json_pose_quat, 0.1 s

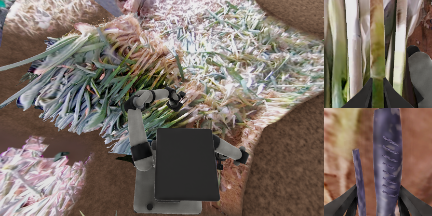R 131 -420 26, -1 -1 -100, 7 100 -1, 47. L 377 -48 436, 2 -25 -97, -60 -78 18, 12. Camera -199 39 1558, 46 1 -89, 3 -100 0
{"right": {"position": [0.131, -0.420, 0.026], "rotation": [0.007, -0.035, -0.999, 0.003], "gripper": 0.047}, "left": {"position": [0.377, -0.048, 0.436], "rotation": [0.114, 0.943, -0.310, 0.050], "gripper": 0.012}}

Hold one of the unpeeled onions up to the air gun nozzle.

{"right": {"position": [0.133, -0.417, 0.023], "rotation": [0.004, -0.033, -0.999, 0.001], "gripper": 0.002}, "left": {"position": [0.375, -0.052, 0.432], "rotation": [0.120, 0.941, -0.313, 0.048], "gripper": 0.008}}
